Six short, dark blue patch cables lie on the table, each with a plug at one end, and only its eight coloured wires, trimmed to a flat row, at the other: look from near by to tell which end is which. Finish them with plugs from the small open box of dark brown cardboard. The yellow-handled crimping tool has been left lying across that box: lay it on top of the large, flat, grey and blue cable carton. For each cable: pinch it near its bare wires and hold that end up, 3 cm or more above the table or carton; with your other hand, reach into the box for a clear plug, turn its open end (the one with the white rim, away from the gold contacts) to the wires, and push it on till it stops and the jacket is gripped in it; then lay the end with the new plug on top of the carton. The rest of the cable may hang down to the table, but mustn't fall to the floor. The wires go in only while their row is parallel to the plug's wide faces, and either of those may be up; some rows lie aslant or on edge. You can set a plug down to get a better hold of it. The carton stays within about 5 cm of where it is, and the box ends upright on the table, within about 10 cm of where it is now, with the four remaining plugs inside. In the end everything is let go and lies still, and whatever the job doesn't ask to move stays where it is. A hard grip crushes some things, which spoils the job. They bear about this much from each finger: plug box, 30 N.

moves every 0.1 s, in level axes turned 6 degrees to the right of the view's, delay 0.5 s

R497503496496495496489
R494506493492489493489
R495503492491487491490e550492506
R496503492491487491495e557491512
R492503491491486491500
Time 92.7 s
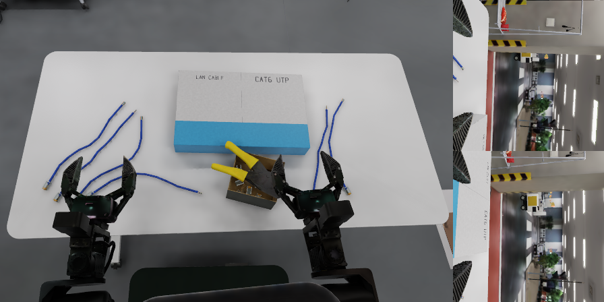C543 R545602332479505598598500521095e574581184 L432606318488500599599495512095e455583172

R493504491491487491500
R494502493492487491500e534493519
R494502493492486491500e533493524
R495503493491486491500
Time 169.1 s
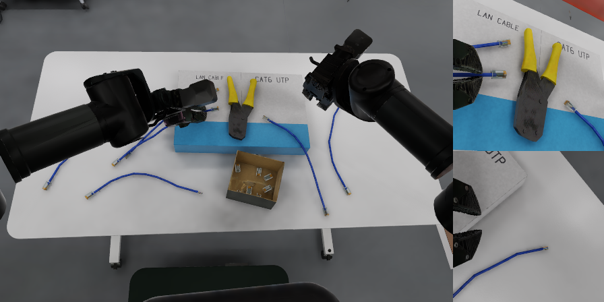C543 R564624377517593533583505444021e596540285 L486628361540579546534534412005e415542268

R514512505503498497500
R515513503502498497500
R511511502501499498500
R511509502501499498500
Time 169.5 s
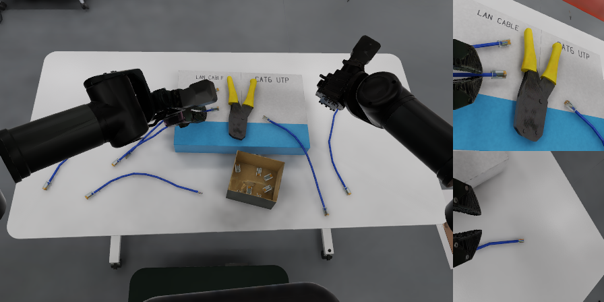C543 R575628381521588542587502451021e599541284 L486629361540579546534534412005e415542268

R508507501
R507507501501499499500
R507506502
R508506501501500498500
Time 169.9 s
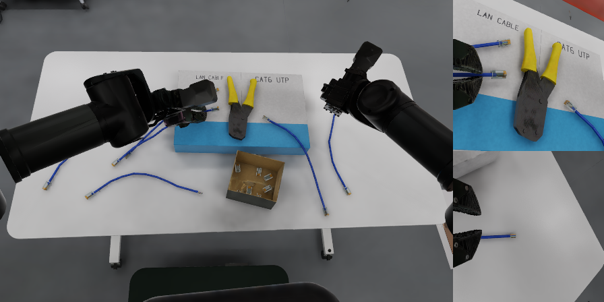C543 R580632383522586546589501454021e599542283 L486629361540579546534534412005e415542268

R507506501
R503505500
R502502500
R500501500
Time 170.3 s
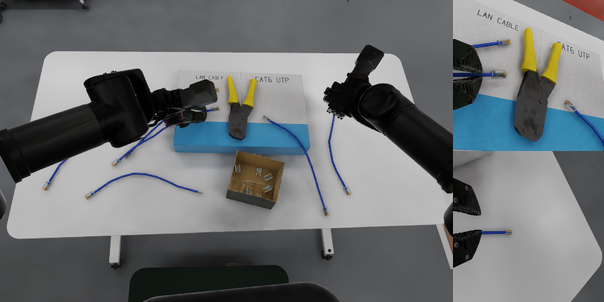C543 R582635384523585548590501456021e599542283 L486629361540579546534534412005e415542268

hold
hold
hold
hold
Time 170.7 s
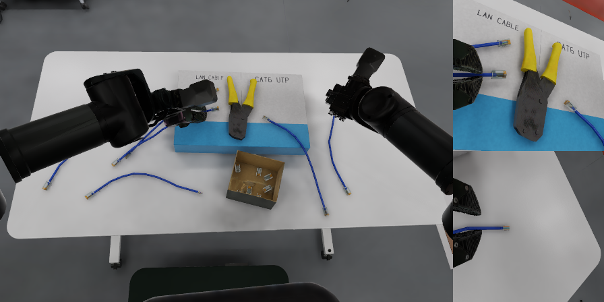C543 R584636385524584548590500456021e598543283 L486629361540579546534534412005e415542268

R505507503500499499500 L500500500500500499517
R510513507 L500500500500500499517
R514517508 L499501500500500500514
R514517508 L498500500500500500506
R509513504 L497486496
R503509500 L496471492499498499500
R499507499 L498463493
R500508499 L510475487500493497500
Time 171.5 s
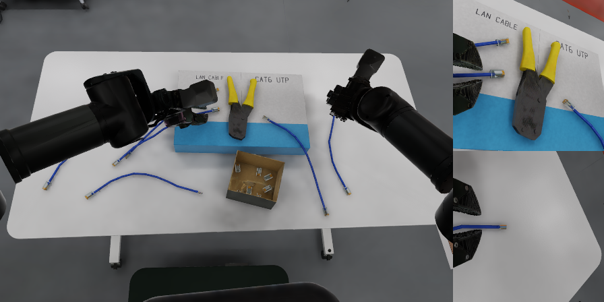C543 R587640388523584549590500457021e595544284 L486628361541579546534534412019e414541268

R501508500 L520489477498487496500
R501506500 L521497479498492497500
R500502500500500500479 L521498481498491496500
R500501499500500500479 L521500478497486495500
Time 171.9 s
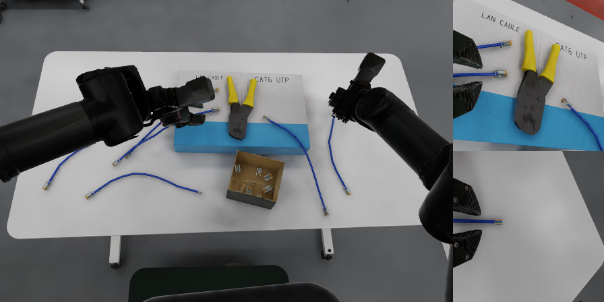C543 R588644388524584549590499457021e590546285 L485621358540579546536532412020e412539267

R501502498500500500486 L521501480497492496500
R503502498 L520501481498491496500e511525495
R502502498 L520501479498486496500e516533492
R502502498 L522502479497492495500
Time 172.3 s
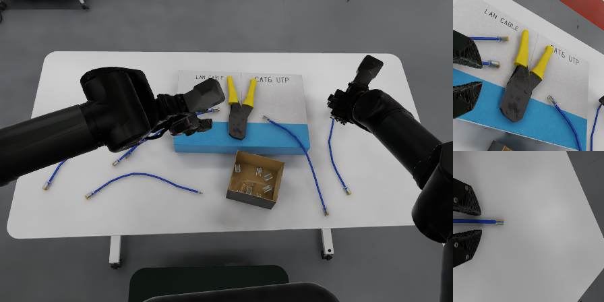C543 R588646389524584549590500457015e589547286 L489618352535579551552529420020e411541265

R502502498 L520501482497491495500
R502502498 L520501479497485496500
R501502498 L520503481497491496500
R498487497500494497496 L517502483498492496500
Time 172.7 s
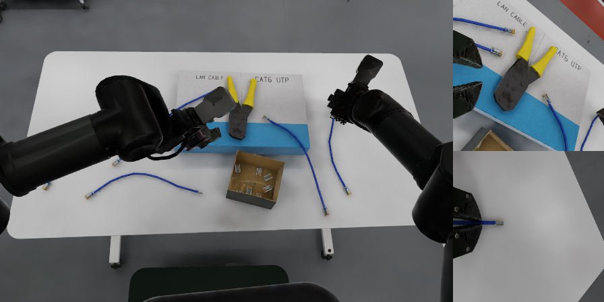C543 R588646389523584549590500457004e589547285 L497619343529579554566523429020e415549264

R494473497500488495497 L516500482498487496500
R493471502501489497496 L521502479497490495500
R491468503502489498496 L519503480497490496500
R491465500502486496497 L519502479497487496500
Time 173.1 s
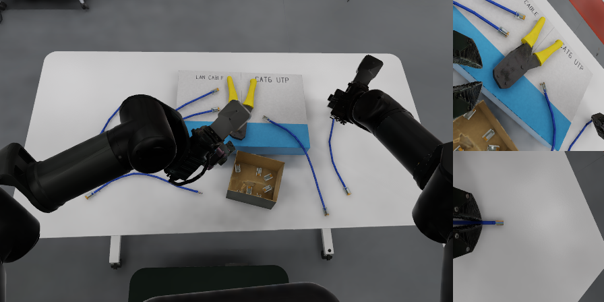C543 R588646389523584549590500457004e591546285 L505620335526580554577517438020e421560261

R493469502502489497496 L520503480497491495500
R491472501501488497496e514490495 L520503479497489495500
R487471499501484495496e514489495 L521501476497485496500
R489476502502489498496 L521502477497491496500
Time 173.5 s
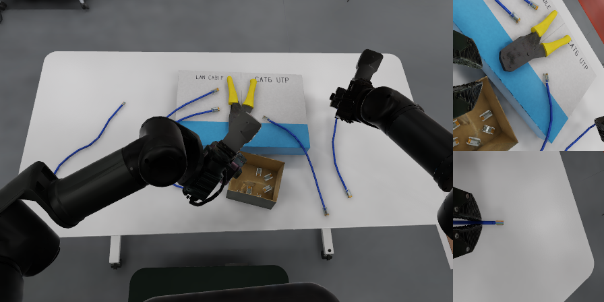C543 R586637387521583552596494471004e598541284 L509620329520580556587513452020e427567257

R489482502502490498496 L519504478497492496500
R489485500501487496496 L520503476497488496500
R489484500501488497496 L524503474497490496500e517509492
R488484500502487496497 L514503485498496498500e504500502
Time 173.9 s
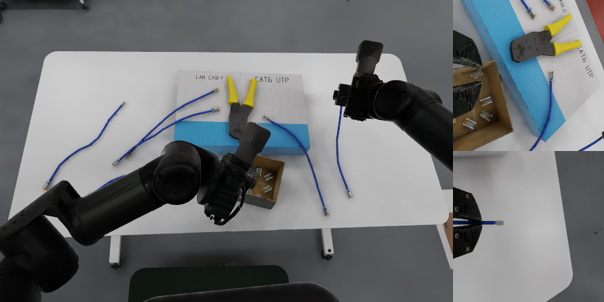C543 R583626386516581556599488491004e605536282 L517621321514581557595506468020e434575252

R485485499502483495496 L504500496
R482487498502481495496
R483487498502481494496
R483490497501481494496 Le493493508
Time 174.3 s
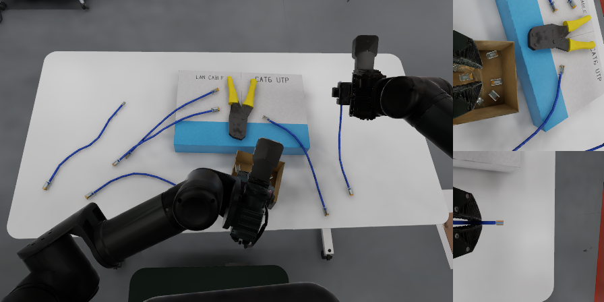C543 R580620386510580559598484506004e608532281 L525622312511583555598499482020e441580247

R482490498501481495496 Le492491510
R483491498502482494497
R483492498502482494496
R481493497501481495496
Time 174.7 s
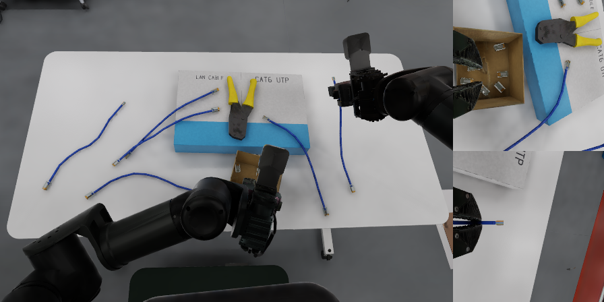C543 R574616385501578562592475530004e610528280 L526622311511583555598499482020e442579248

R482493497501481494496 Le493491510
R482492497502481494497e503498498 Le492490511
R481493497502481495496e503499498 L498500501
R482494496501481495496
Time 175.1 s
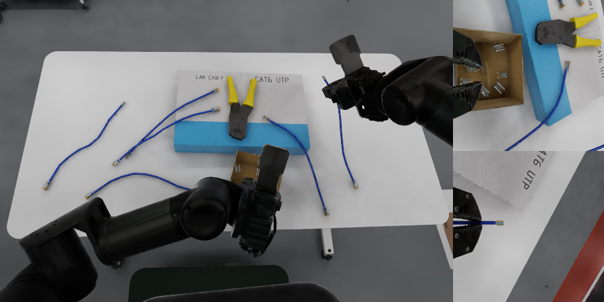C543 R567614383491578562578467553004e611525280 L526622311510583555598500482020e440577251

R482494496501481494497
R482492497502481494496 Le494491509
R480492497502481495496 Le494490511
R481493496501481495496 L499500502
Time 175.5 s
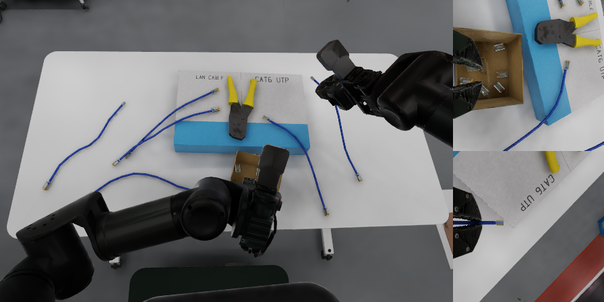C543 R561612382481578559558460571004e612523280 L526622311511583555598500482020e439576252

R481493496501481494496
R483493497502481494496
R482493497502481494496 Le495491509
R490496499501489497496 Le495490510
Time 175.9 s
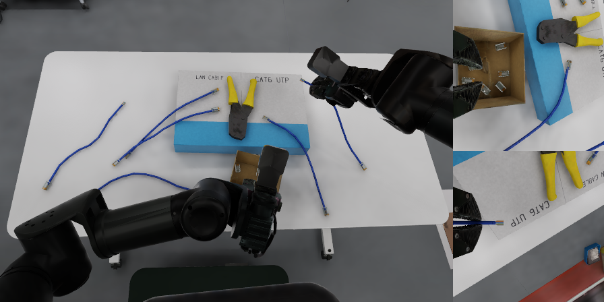C543 R555611380473579554533455583004e612521280 L526622311510583555598500482020e438575254

R490495499501491498496e498502502 L498499501
R489496498501489497496
R487495498501488497496
R492496500500493498496 Le496491508
